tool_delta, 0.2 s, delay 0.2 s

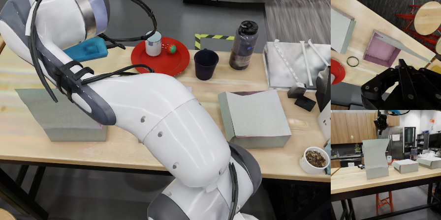R -264 572 527, -20 98 5, -88 -16 -45, 0. Camera 941, 0 81 58, 100 0 0

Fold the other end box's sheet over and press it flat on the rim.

R531541511510505526500
